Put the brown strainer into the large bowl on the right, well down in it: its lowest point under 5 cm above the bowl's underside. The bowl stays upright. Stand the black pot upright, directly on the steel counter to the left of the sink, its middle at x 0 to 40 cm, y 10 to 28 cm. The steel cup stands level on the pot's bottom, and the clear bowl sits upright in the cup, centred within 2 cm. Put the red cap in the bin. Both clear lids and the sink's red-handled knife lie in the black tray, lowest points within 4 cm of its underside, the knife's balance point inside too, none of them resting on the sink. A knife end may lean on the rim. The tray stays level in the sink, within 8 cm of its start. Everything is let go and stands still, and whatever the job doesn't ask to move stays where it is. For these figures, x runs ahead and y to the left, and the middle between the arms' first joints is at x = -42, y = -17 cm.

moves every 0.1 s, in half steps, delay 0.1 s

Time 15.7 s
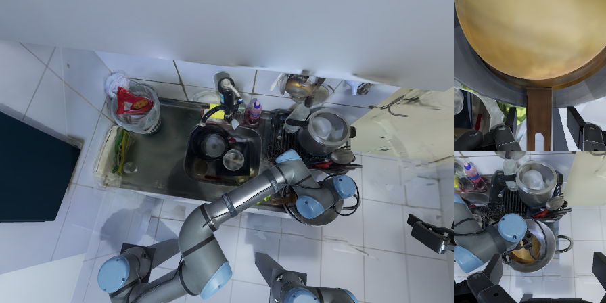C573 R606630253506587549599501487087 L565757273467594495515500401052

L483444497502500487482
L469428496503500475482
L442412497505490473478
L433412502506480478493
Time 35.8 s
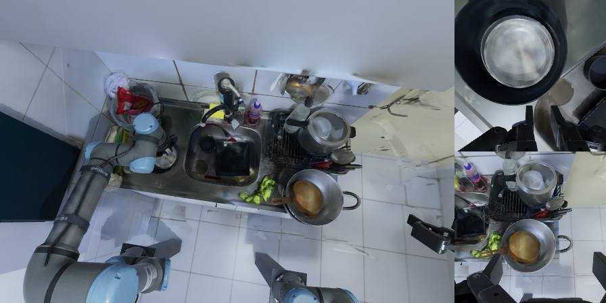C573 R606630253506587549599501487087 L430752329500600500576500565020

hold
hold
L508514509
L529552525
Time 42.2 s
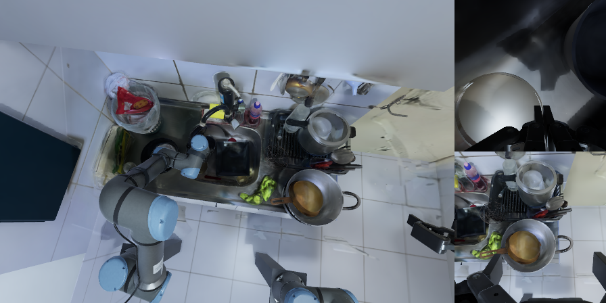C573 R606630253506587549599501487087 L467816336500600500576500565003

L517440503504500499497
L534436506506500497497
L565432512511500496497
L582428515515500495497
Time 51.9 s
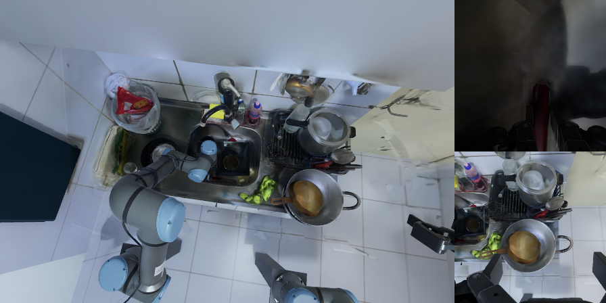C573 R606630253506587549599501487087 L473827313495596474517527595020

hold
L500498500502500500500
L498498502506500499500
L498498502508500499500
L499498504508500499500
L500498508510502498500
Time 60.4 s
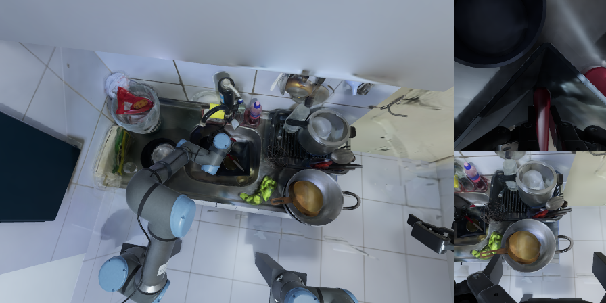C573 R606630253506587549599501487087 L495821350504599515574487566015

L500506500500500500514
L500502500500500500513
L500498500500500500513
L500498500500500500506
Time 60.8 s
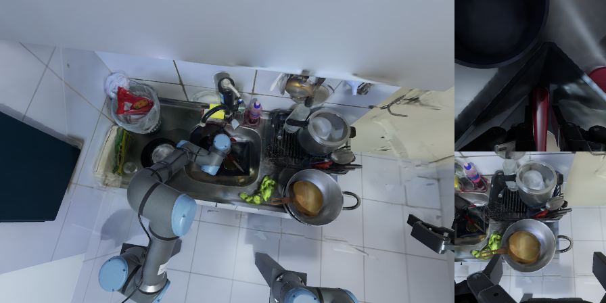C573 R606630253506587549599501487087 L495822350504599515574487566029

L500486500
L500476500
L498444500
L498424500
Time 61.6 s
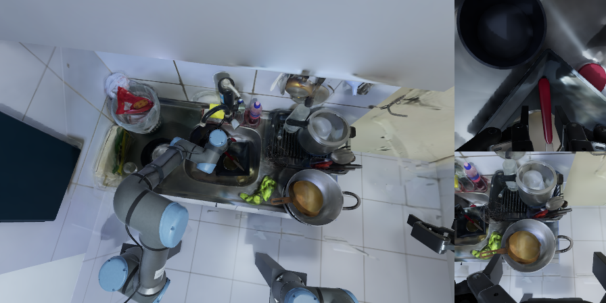C573 R606630253506587549599501487087 L489805347504599512580490559028

hold
hold
hold
hold
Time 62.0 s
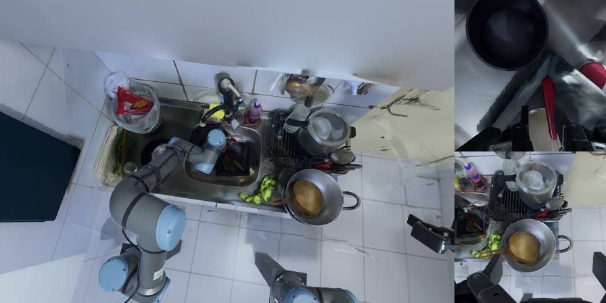C573 R606630253506587549599501487087 L489805347504599513580489559028

L511502484498510500500
L537512440494530503500
L572522385489558508500
L590528340488578510500
L587528327486584511500
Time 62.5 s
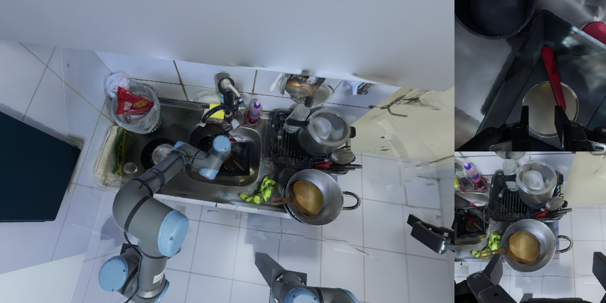C573 R606630253506587549599501487087 L499808330502600507594495534028

L568524343487574508500
L545516392491552506500
L521506449496526501500
L506500487498506500500
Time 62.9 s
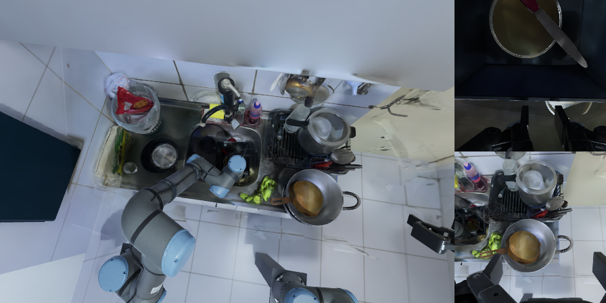C573 R606630253506587549599501487087 L508812308500600500600500498028

hold
hold
hold
hold
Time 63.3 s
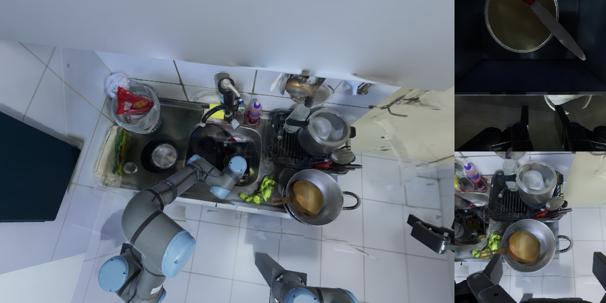C573 R606630253506587549599501487087 L509812308500600500600500498028

hold
L506506501
L513514502500502500500
L514524501
L510528498
L506530497
L502530498
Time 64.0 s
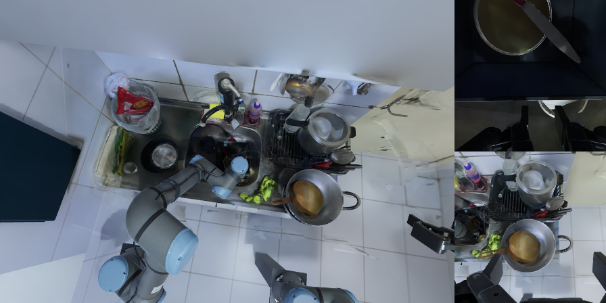C573 R606630253506587549599501487087 L511815308500600500600500497028

L499524506
L499516514
L500508520
L499506518
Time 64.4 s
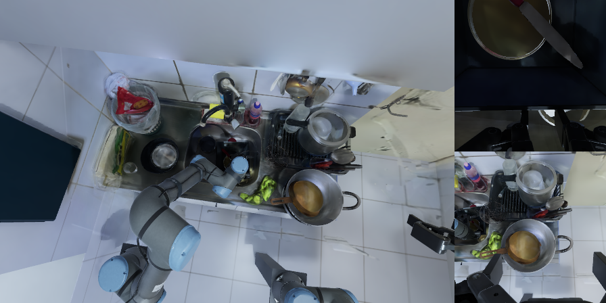C573 R606630253506587549599501487087 L511818311500600500600500497028

L499506518
L497506519
L498506513
L496504503
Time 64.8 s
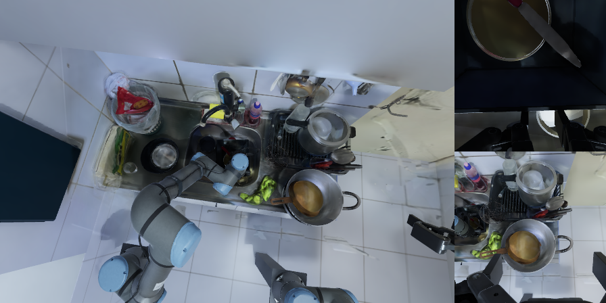C573 R606630253506587549599501487087 L511818314500600500600500497028

L498510490
L497516484
L498520480
L498522478
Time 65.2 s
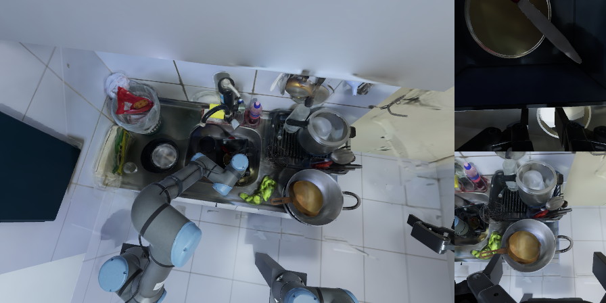C573 R606630253506587549599501487087 L511819313500600500600500497028

L499524482
L497526486
L497530493
L497530494
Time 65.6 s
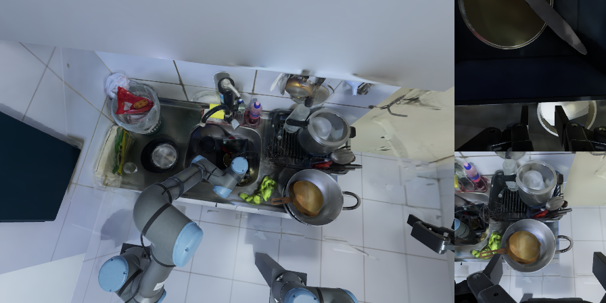C573 R606630253506587549599501487087 L511823310500600500600500497028

L499526496
L499520496
L499514496500502500472
L500508498500502500472
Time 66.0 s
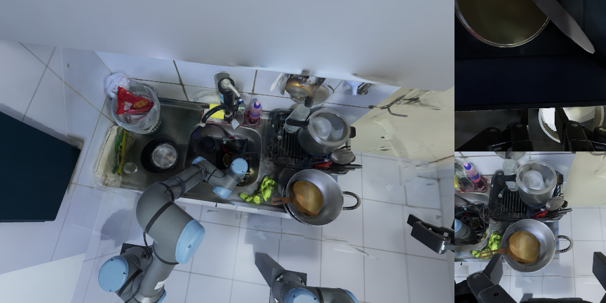C573 R606630253506587549599501487087 L511826310500600500600500497028

L497506496500502500472
L497506496498500500488
L497506496500500500495
L497504496498500500495
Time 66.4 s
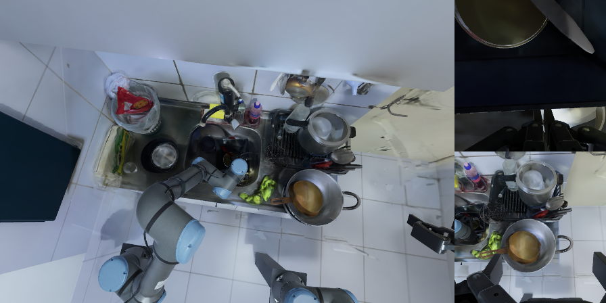C573 R606630253506587549599501487087 L511826310500600500600500497005

L497490496496500501495
L497476496492500501495
L499464496486500501495
L502458502482500499495
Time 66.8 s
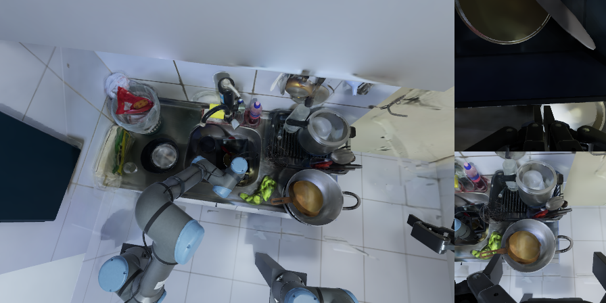C573 R606630253506587549599501487087 L511823309499600496600501497005

L502458498482500499495
L501458496484500499495
L500460492490500500495
L500460492494500499495
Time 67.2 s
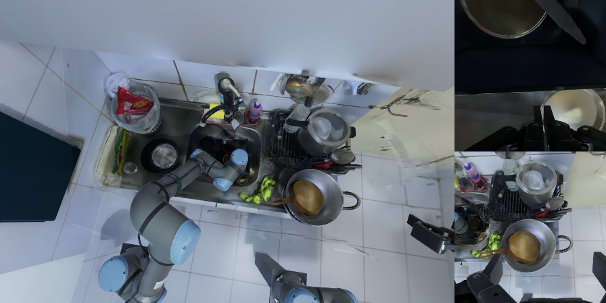C573 R606630253506587549599501487087 L511817308499599486600500497005

L499460494
L502458498
L478452514512500498495
L457442533524498497495
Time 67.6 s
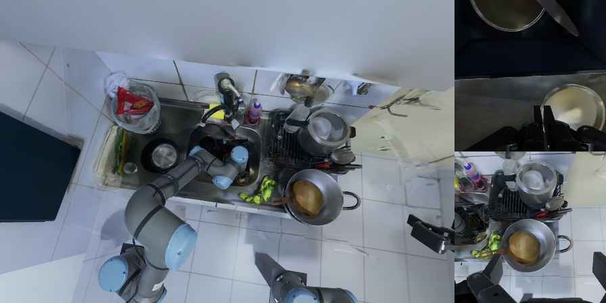C573 R606630253506587549599501487087 L510809308500599485600500497005

L460458528520498498495
L482480514508500499495
hold
hold
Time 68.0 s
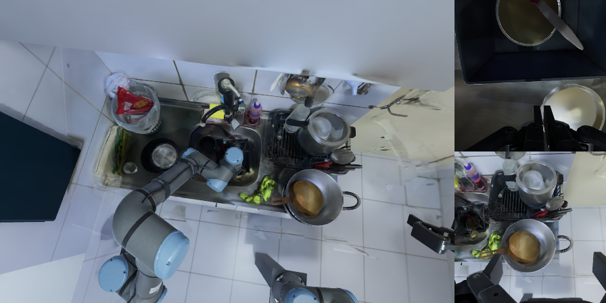C573 R606630253506587549599501487087 L505804311501600494600499497005

L505518550510500498495
L510552659529500494495
L505584753549500493495
L494580735546498493495
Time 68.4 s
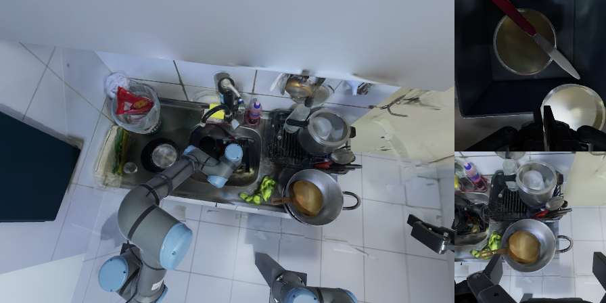C573 R606630253506587549599501487087 L507811335504599509600496496005

L491546624524498497495
L496516533
hold
hold
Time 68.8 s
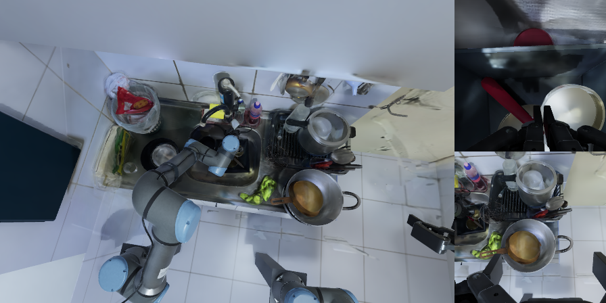C573 R606630253506587549599501487087 L506816350505598520600495497005

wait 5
L500508500
L500516500
L500522500
L500522500
L500518500
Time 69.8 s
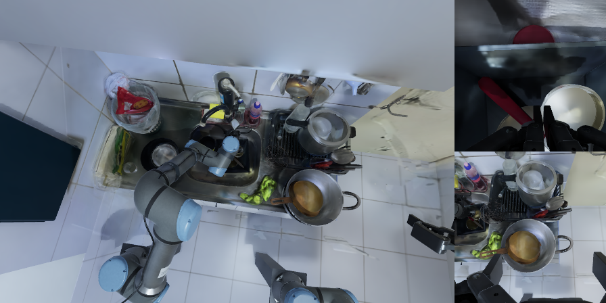C573 R606630253506587549599501487087 L506820350505598520600495497005

L500514500
L500506500500500500517
L500502500500500500517
L500498500500500500517
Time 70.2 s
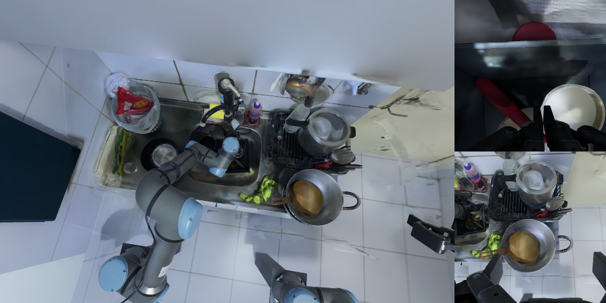C573 R606630253506587549599501487087 L506821350505598520600495497015

L500498500500500500507
L500488500
L500476500
L498446500500500500520
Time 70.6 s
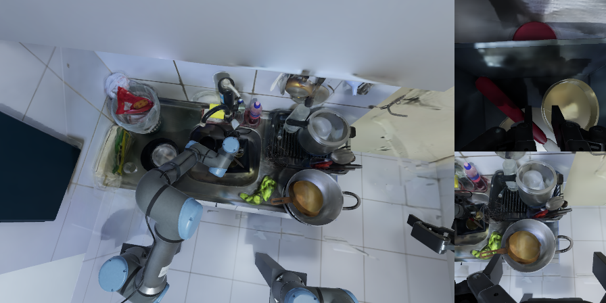C573 R606630253506587549599501487087 L506821350505598519600496497022

L496424501502500500520
L471414499513500502522
L447422500525500503510
L453452501521500502500
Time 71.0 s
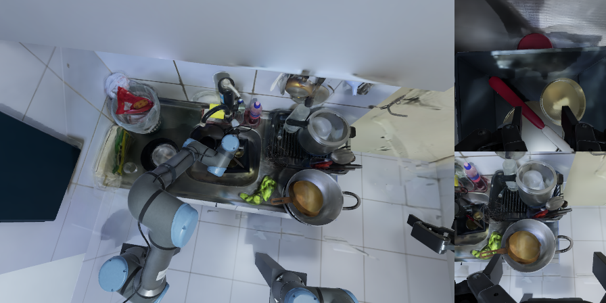C573 R606630253506587549599501487087 L502807350504597526600497496044

L480478502508500500500
hold
hold
hold
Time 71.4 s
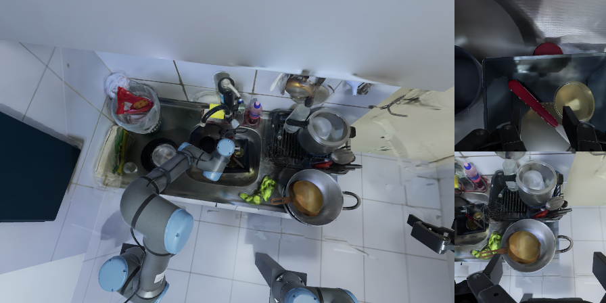C573 R606630253506587549599501487087 L499805350504596529600497496044

hold
L505514548513500502500
L512546630533498504500
L514562658540498505500
L507546600525498503500
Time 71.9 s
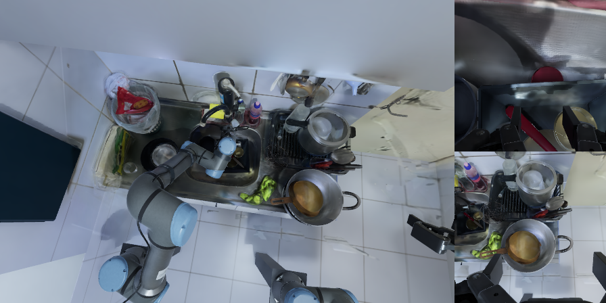C573 R606630253506587549599501487087 L501811368502590544600499497044

L499516529506500501500
hold
hold
hold
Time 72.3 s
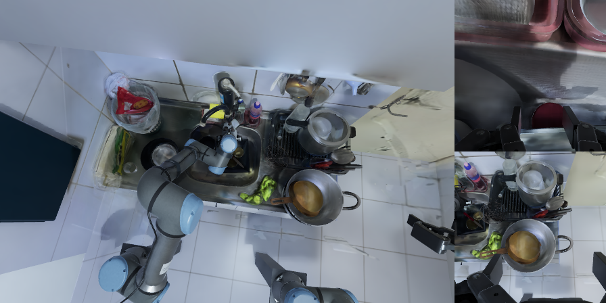C573 R606630253506587549599501487087 L501812371502588547600500497044

hold
L501510504500496500500
L500518508500492500500
L500526512500492500500
L500526512
L500518498
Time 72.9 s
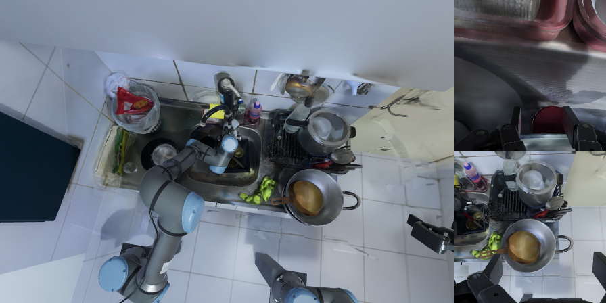C573 R606630253506587549599501487087 L501816373500589547600500500044

L499508486
L499504474
L503496475
L501496473
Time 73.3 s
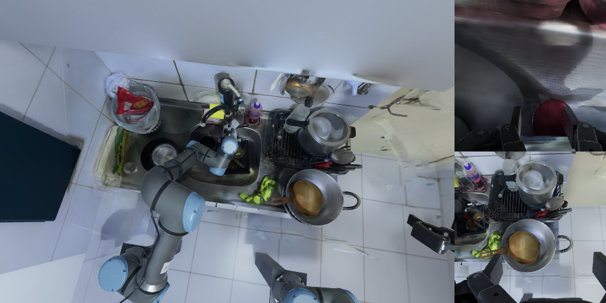C573 R606630253506587549599501487087 L501818369500589546600500501044

L501494473
L501496473
L501496473
L501496473
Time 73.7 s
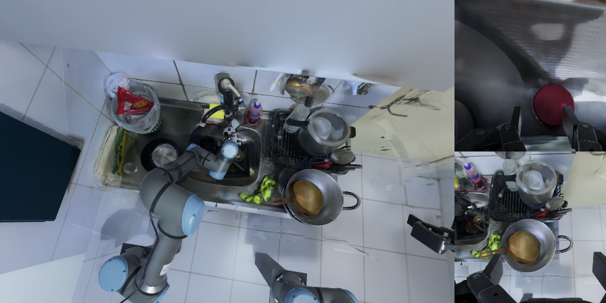C573 R606630253506587549599501487087 L501817365500589546600500501044

L501496473
L503496485
L503496493
L501496508
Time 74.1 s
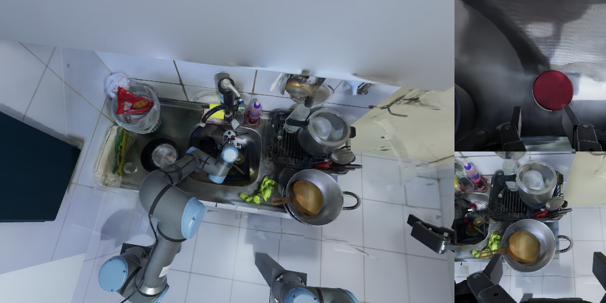C573 R606630253506587549599501487087 L501817361500589546600500501044

L500496512
L507502517500500500509
L511514516500500500509
L515520515500500500517
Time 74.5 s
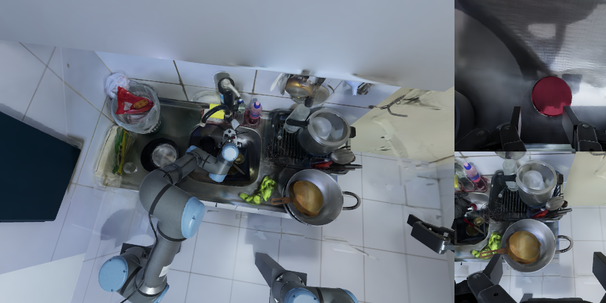C573 R606630253506587549599501487087 L502817364500589547600500501052

L517520515500500500509
L517520515500500500517
L515522515500500502509
L508524513500500502509
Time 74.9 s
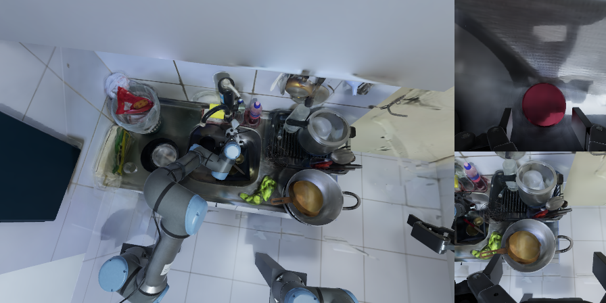C573 R606630253506587549599501487087 L505821366500588547600500500069

L507524513
L502526512
L501526514
L498522513
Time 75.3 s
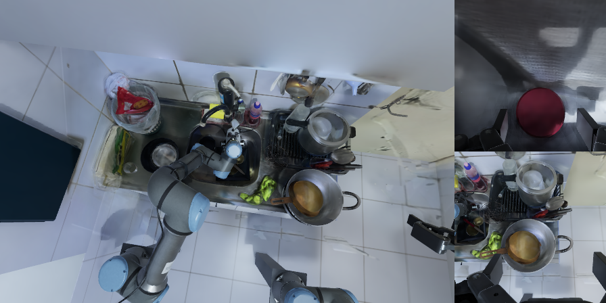C573 R606630253506587549599501487087 L505825369499588547600501501070

L500516508
L501508504500500498460
L500504502500500498460
L500502502500500500460
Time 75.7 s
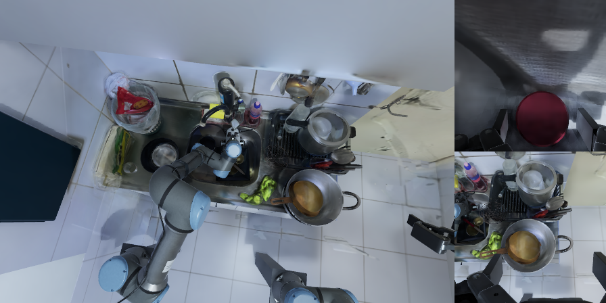C573 R606630253506587549599501487087 L505827370500588547600500500054

L500502500500500500460
L500502500500500500460
L500502500500500500460
L500502500500500500460
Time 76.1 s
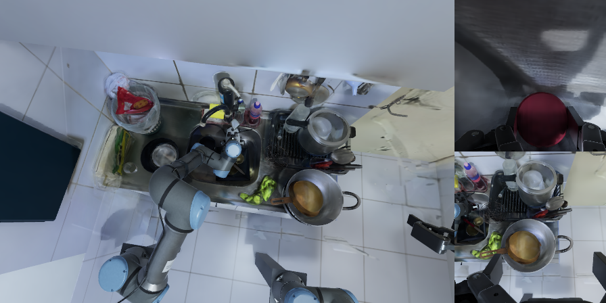C573 R606630253506587549599501487087 L505827370500588547600500500051

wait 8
L500488498
L500474498
L497434486
L500400480
L488388456510500500490
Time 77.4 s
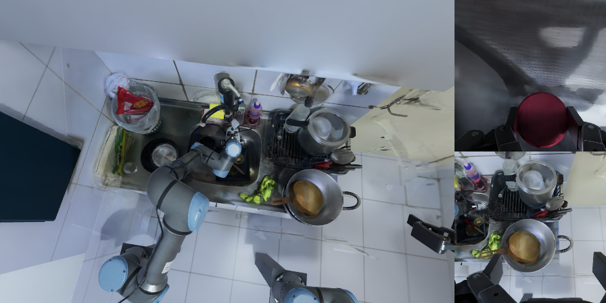C573 R606630253506587549599501487087 L505818368500589546600500500051

L477400441520500500490
L463412424529500501490
L460414420533500500490
L454418419533500500490
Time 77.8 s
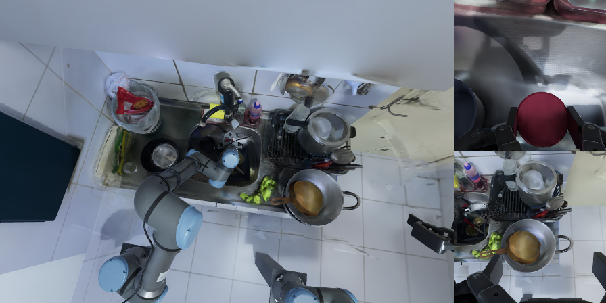C573 R606630253506587549599501487087 L500803357500582557600500500051

L451420422533500500490
L441420434516500501490
L434420439500500500490
L422420454484500499490
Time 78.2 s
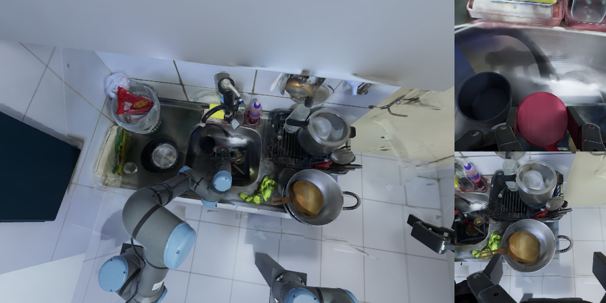C573 R606630253506587549599501487087 L489788343499573568600501500051

L417424459477500498490
L410424466473500499490
L410424464471500499490
L412418468473496499490
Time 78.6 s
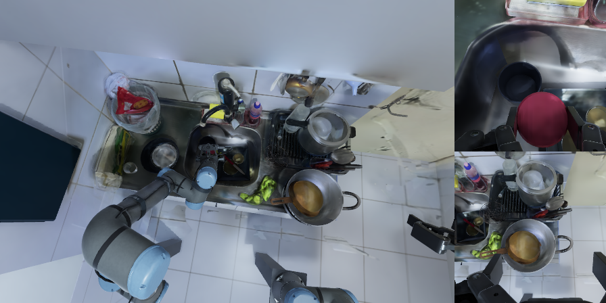C573 R606630253506587549599501487087 L473775335500583555600500500051

L415416469473494499490
L422408474477484496490
L428402477478476494490
L435396480480470492490
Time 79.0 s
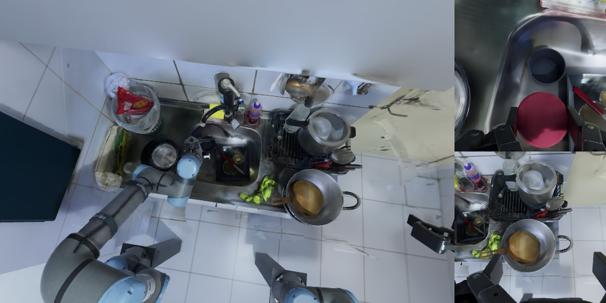C573 R606630253506587549599501487087 L459760330497591541600499509051

L435394480478470492490
L435394482478470492490
L435394482480470494490
L459432487489480496490
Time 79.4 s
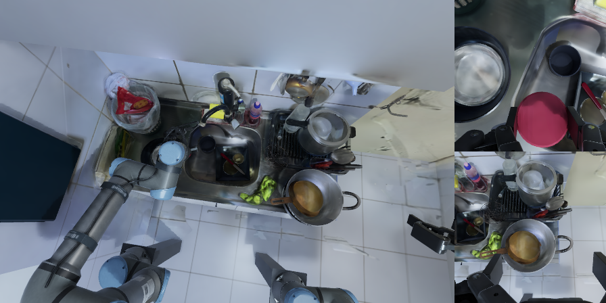C573 R606630253506587549599501487087 L447741326495596527596497528051

L483468495496492499490
hold
hold
L485496529
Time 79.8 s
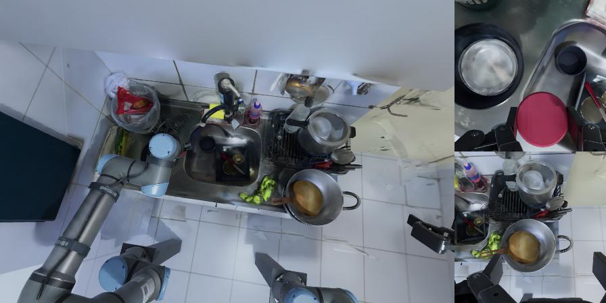C573 R606630253506587549599501487087 L445738326495597525595497532051

L438496601
L363498693
L287508750
L341510673
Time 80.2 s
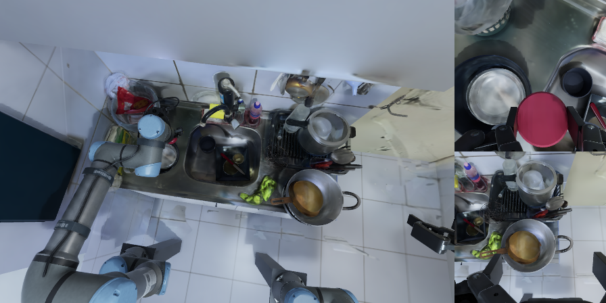C573 R606630253506587549599501487087 L425737354495597525595497531051

L320520654
L315524633
L333520615
L403516557
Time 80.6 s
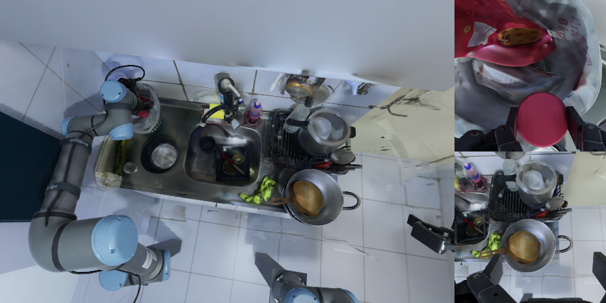C573 R606630253506587549599501487087 L391741380495597525595497532051

L466506517
L472504515
hold
hold
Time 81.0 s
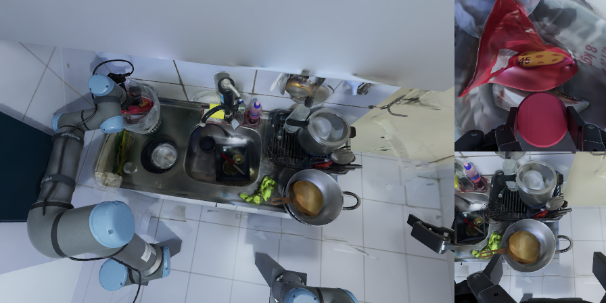C573 R606630253506587549599501487087 L387742382495597525595497531051

hold
L500510500
L500520500
L500528500
L500528500
L500528500
L500530500
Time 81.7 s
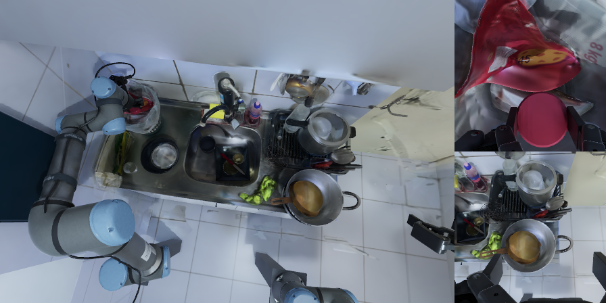C573 R606630253506587549599501487087 L387747382495597525595497532051

L500530500
L500530500
L500528500
L500528500
